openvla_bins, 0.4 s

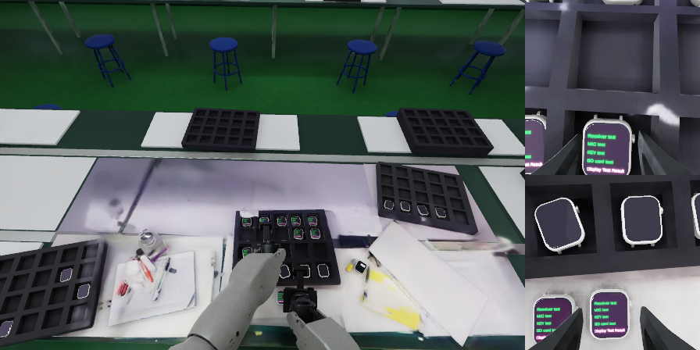R 120 400 874, 7 18 98, 100 2 -7, 45. L 8 290 988, -8 24 97, 100 -2 9, 44. Base. Camera 976, 1 -62 -78

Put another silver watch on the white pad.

128 127 128 129 128 129 87 128 128 128 128 128 128 76 128 128 128
